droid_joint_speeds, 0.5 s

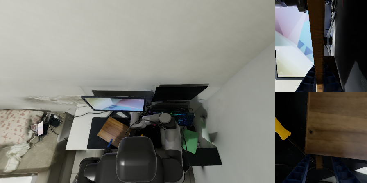R joints -82 -29 96 -90 105 -63 16, 320 -19 58, 0 0 -100, 35 94 0, 44. L joints 26 34 -44 -79 -149 63 15, 204 202 83, 95 -31 0, 0 0 -100, 11. Camera 76 -38 1239, 48 -1 -87, -2 -100 0

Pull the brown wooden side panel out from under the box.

[0.03, 0.03, 0.02, 0.06, 0.02, 0.03, -0.02, 0.55, 0.00, 0.00, 0.00, 0.00, 0.00, 0.00, 0.00, 1.00]
